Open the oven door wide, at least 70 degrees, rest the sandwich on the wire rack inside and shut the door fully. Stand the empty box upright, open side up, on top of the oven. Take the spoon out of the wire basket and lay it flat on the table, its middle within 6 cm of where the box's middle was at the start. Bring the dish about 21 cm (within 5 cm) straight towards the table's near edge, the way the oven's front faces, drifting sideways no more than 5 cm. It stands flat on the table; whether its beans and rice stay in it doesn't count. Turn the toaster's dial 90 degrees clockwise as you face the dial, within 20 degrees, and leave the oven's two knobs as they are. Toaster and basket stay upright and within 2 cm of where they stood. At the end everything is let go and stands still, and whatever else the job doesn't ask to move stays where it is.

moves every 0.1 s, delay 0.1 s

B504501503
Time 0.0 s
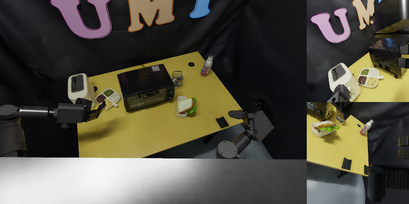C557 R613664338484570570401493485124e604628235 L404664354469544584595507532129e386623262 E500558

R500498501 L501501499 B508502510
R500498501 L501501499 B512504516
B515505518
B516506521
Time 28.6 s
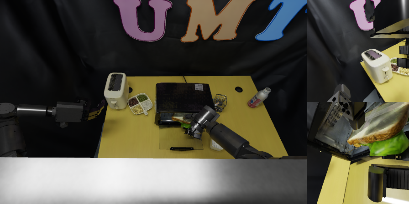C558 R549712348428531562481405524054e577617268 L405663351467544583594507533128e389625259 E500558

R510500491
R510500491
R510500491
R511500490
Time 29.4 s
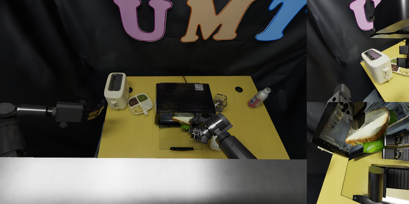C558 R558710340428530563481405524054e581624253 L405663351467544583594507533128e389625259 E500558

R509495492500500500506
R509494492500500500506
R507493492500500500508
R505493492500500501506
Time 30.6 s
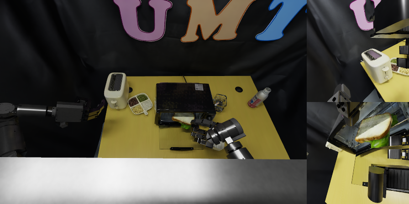C558 R557700332426529561483405525084e581626240 L405663351467544583594507533128e389625259 E500558

R491492496500499502510
R490492495499499501508
R491493495499499501510
R491492496500500502508
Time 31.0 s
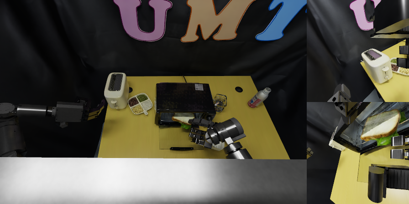C558 R553696330424528559485405526097e579626239 L405663351467544583594507533128e389625259 E500558

R491492495499500502510
R491493495499499501508
R491493496499499501510
R491492496499499502508
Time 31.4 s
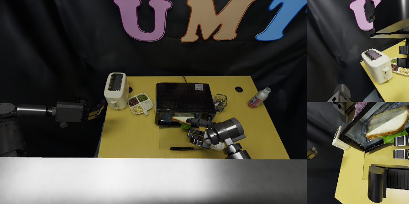C558 R549693328423527558487404527109e577626237 L405663351467544583594507533128e389625259 E500558

R491492496500499502510e503502500
R491493495500499501508e504502500
R495496497
hold
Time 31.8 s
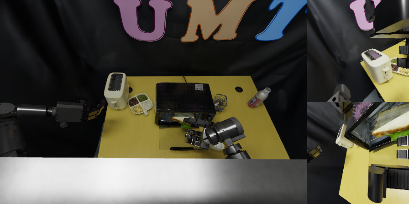C558 R545689326421525556489404527120e577626237 L405663351467544583594507533128e389625259 E500558

hold
hold
R503502504
R506504509
R507504511
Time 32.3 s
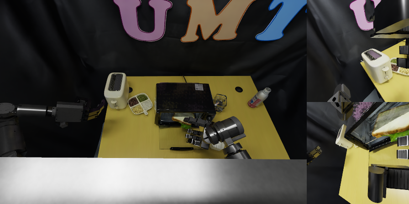C558 R546690327422525557489404527120e578626238 L405663351467544583594507533128e389625259 E500558

R507504511
R507504511
R506504511
R505503512
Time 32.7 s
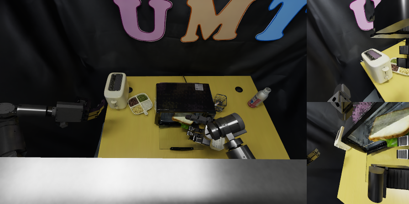C558 R549691332422525557489404527120e579626242 L405663351467544583594507533128e389625259 E500558

R503502513
R502501513
R501500512
R500500512
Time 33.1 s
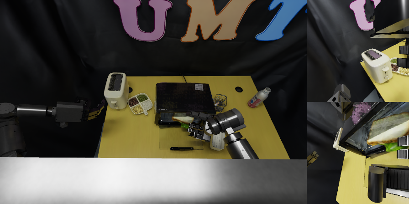C558 R550692338422525557489404527120e580625247 L405663351467544583594507533128e389625259 E500558

R500500513
R500500513
R500500512
R500500512
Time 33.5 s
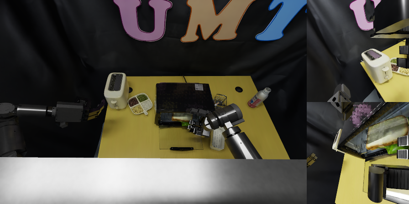C558 R550692343422526556488404527120e580624253 L405663351467544583594507533128e389625259 E500558

R500500513
R500500513
R500500512
R500500512
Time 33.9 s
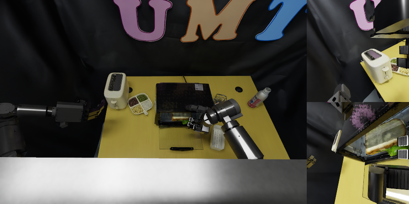C558 R551692348421526556488405527120e580623258 L405663351467544583594507533128e389625259 E500558

R500501513
R500500513
R500499512
R501499501
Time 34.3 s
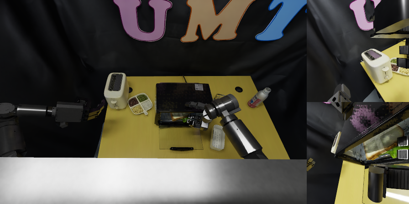C558 R550692353421526556488404527120e580621263 L405663351467544583594507533128e389625259 E500558

R502499490
R502500486
R502500487
R502500492
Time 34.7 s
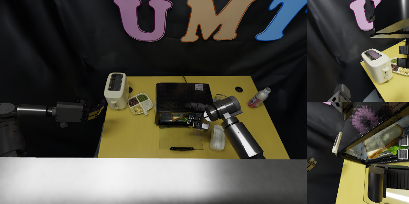C558 R551691350421525557489404527120e580622260 L405663351467544583594507533128e389625259 E500558

R501500493
R501499491
R502500492
R502499493
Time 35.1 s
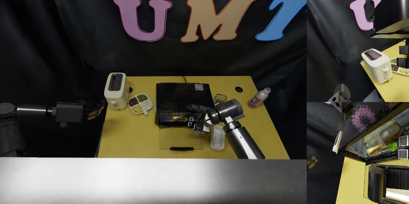C558 R551691347422525557489404527120e580623256 L405663351467544583594507533128e389625259 E500558

R502498493
R502498493
R501499494
R502496493e505503495
